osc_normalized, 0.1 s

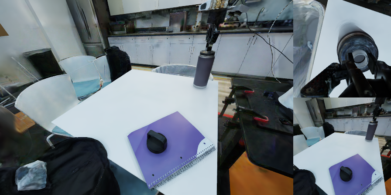R 372 -182 244, 0 -1 -100, -24 97 0, 30. Camera 392 548 400, 39 -71 -59, -90 -43 -7

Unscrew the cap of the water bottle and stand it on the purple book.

[0.000, -0.001, 0.070, 0.005, 0.004, -0.002, 0.99]
